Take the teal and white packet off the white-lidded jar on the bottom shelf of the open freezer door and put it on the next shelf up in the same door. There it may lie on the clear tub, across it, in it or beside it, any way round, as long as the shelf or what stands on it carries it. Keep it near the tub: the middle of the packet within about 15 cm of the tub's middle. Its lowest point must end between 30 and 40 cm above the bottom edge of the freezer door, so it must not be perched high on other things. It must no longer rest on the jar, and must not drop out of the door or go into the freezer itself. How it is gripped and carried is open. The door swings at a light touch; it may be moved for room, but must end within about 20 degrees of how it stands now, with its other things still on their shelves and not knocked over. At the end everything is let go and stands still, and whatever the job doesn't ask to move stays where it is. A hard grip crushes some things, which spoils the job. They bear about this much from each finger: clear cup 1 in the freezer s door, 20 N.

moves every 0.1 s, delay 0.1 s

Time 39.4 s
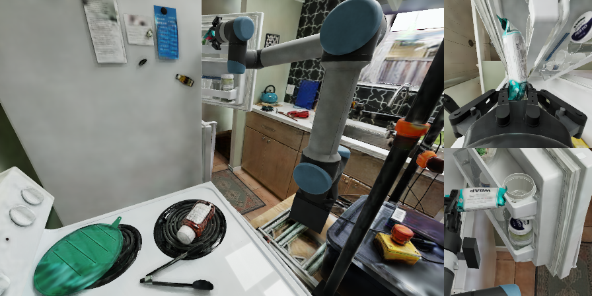C526 R486476514452500588500600500033

hold
R501500505
R502499511
R503498515
R503498517500499500490
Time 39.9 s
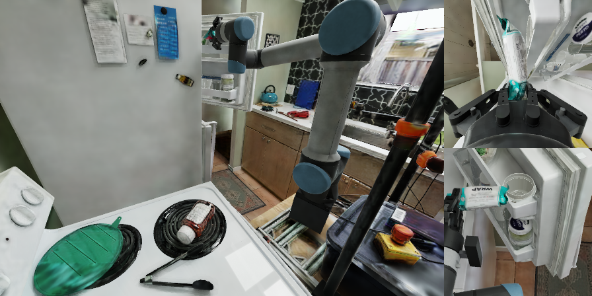C526 R487476516452500588500600500033

R502499517
R502500517
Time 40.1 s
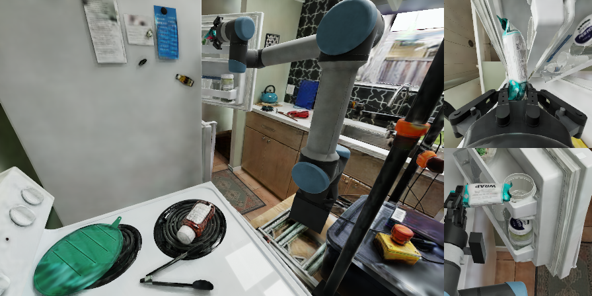C526 R487476519452500588500600500033

R502500517499500501490
R502500518
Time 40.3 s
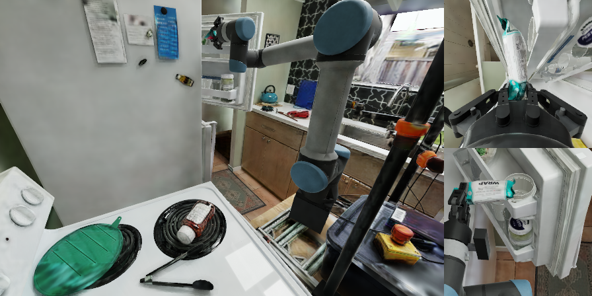C526 R488475521451500587500600500033

R502499518
R501500517500499500490
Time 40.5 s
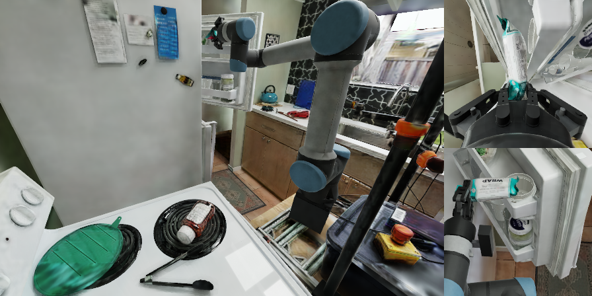C526 R488475524451500587499600499033

R502500517
R501500517499499501490
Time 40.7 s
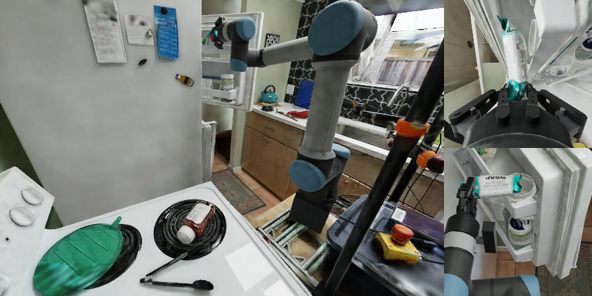C526 R489475527451500587499600499033

R502500517
R502501518499500502490
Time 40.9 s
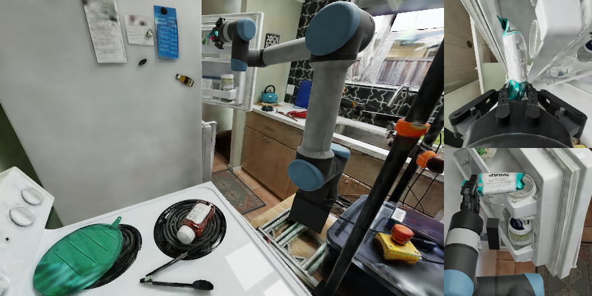C526 R489475530451500587498600499033

R502501518
R502501518498500503490
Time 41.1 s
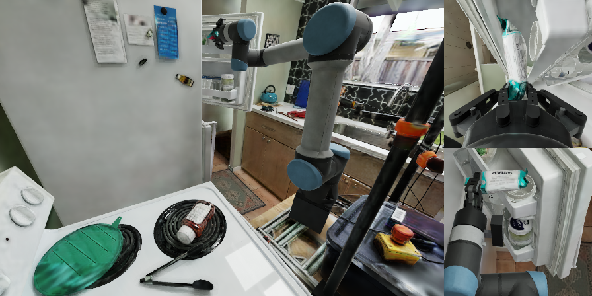C526 R489475533451500587497600499033

R502502517498499503490
R502503517498499504490
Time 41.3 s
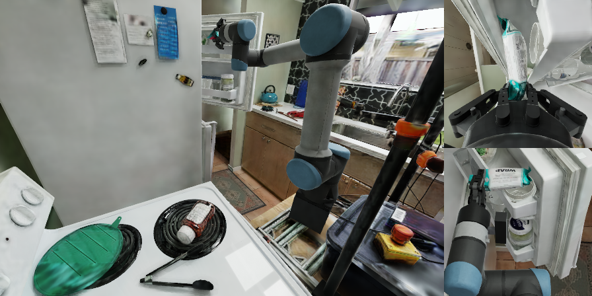C526 R490475536451500587496600498033

R502505516497500505490
R502506516495500508490
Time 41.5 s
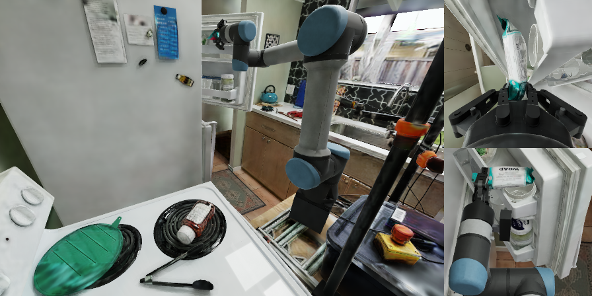C526 R490475538450500587493600496033

R502506511495500508490
R501505507496500507490
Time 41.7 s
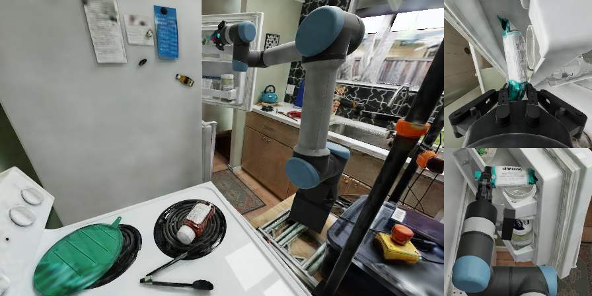C526 R491476541450500587488599493033

R500503502498500503490
R500504502
